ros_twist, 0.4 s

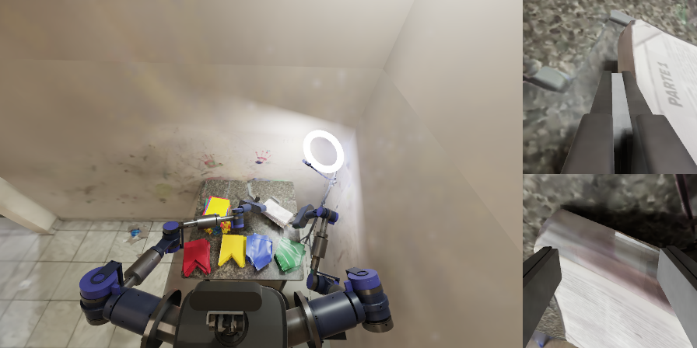R 556 -293 79, 30 34 -89, -85 52 -9, 51. L 667 -87 88, 56 -46 -69, -45 -87 21, 0. Camera -96 -66 1356, 63 -1 -78, 1 -100 2

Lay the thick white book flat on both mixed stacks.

right_twist: {linear: {x: 0.006, y: 0.039, z: 0.021}, angular: {x: 0.00, y: -0.01, z: 0.04}}
right_gripper: {position: 0.050}
left_twist: {linear: {x: -0.004, y: 0.043, z: 0.019}, angular: {x: 0.01, y: 0.01, z: 0.03}}
left_gripper: {position: 0.000}
